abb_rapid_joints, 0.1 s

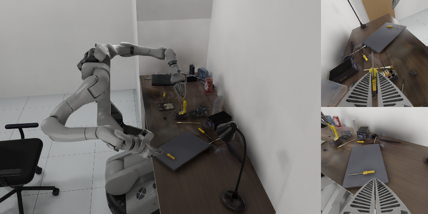R joints -150 -24 66 -141 32 -38 55, 287 -401 141, 66 35 -67, 47 -88 0, 0. L joints 45 69 45 -97 -26 -6 -64, 524 129 158, 16 -75 -64, -93 12 -36, 12. Camera 122 -1543 1239, 12 82 -56, 99 -14 0
T_ROB_R: MoveAbsJ [-150.0,-23.7,65.9,-141.1,31.9,-37.8,54.5], vmax, fine, tool0;
T_ROB_R: g_MoveTo 0.0;
T_ROB_L: MoveAbsJ [45.4,68.7,44.7,-96.7,-25.9,-6.0,-63.7], vmax, fine, tool0;
T_ROB_L: g_MoveTo 11.8;

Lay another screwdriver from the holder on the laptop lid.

T_ROB_L: MoveAbsJ [42.0,68.9,44.6,-100.5,-19.5,-6.4,-64.8], vmax, fine, tool0;
T_ROB_L: g_MoveTo 0.0;
